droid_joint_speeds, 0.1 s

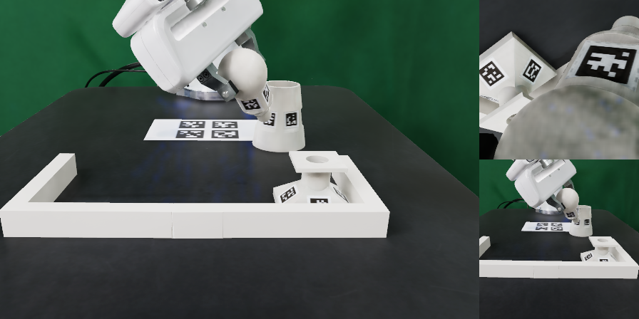R joints -19 19 13 -129 52 134 -58, 524 19 145, 6 62 -78, -80 50 33, 60. Camera 1078 -28 240, -93 8 -35, 8 100 2

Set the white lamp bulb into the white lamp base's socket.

[0.02, 0.15, 0.15, 0.33, -0.39, -0.15, -1.14, 0.77]
